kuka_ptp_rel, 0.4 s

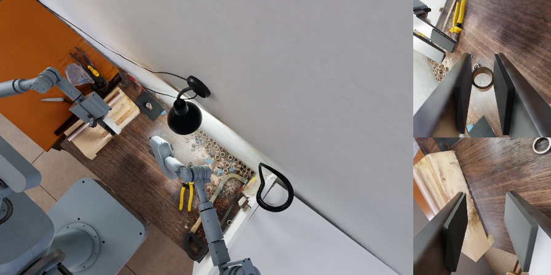R joints 12 58 10 -89 91 47 66, 440 -59 126, 2 69 -73, -38 -67 -64, 33. L joints -146 -71 129 -117 -59 72 100, 393 83 160, -2 -80 -60, -54 52 -66, 18. Camera 395 -368 1382, 17 12 -98, 64 -77 2

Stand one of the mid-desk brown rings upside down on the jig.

R: PTP_REL {A1 2.80, A2 1.20, A3 -3.50, A4 -3.12, A5 -11.27, A6 -0.93, A7 5.59}
L: PTP_REL {A1 -0.57, A2 -0.19, A3 -3.50, A4 0.63, A5 -2.06, A6 5.20, A7 -14.79}
L: GRIP(11.8)
